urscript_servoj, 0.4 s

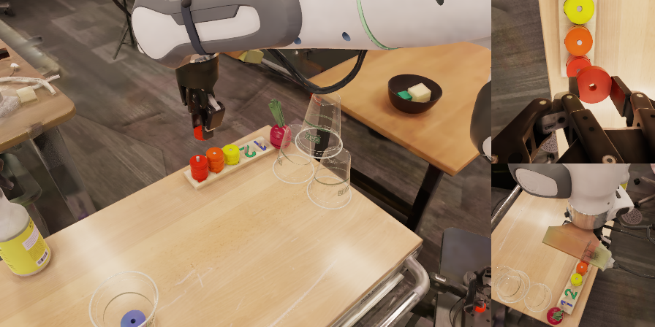R joints 23 44 -44 -80 30 112 -83, 713 -105 139, 2 -2 -100, -87 50 -3, 36. Camera 378 400 620, 31 -65 -69, -90 -43 0
servoj([0.4043, 0.7731, -0.7631, -1.3970, 0.5306, 1.9597, -1.4516])
rq_move(149)

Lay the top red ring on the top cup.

servoj([0.5843, 0.4242, -0.9509, -1.6732, 0.3601, 1.8879, -1.3799])
rq_move(181)
